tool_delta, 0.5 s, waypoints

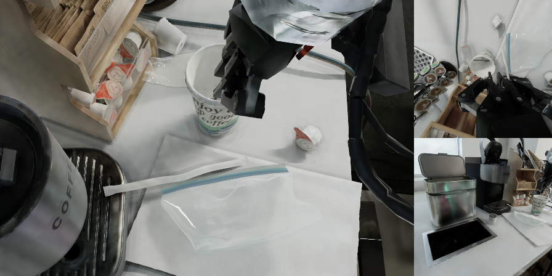R 23 386 266, -26 94 21, -5 20 -98, 21. Camera 550, 1 89 45, 100 -1 0

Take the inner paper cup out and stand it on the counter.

R505509531501498501501
